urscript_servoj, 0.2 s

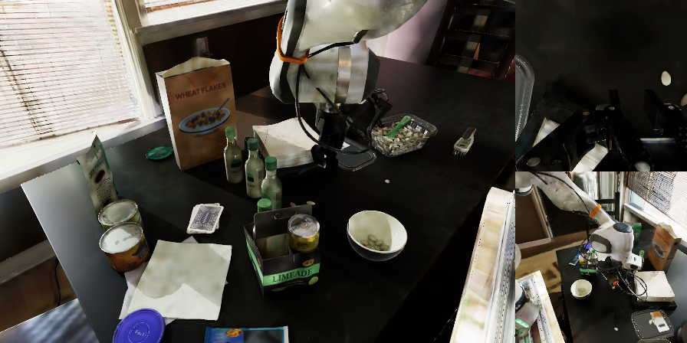R joints 61 52 -63 -136 76 136 -58, 460 -100 88, 3 -4 -100, 2 100 -4, 30. Camera 198 498 541, 51 -63 -59, -79 -61 -4
servoj([1.0597, 0.8999, -1.1062, -2.3806, 1.3250, 2.3824, -1.0156])
rq_move(168)

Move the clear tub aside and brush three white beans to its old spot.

servoj([1.0181, 0.8749, -1.1624, -2.4317, 1.2992, 2.3264, -0.9284])
rq_move(153)
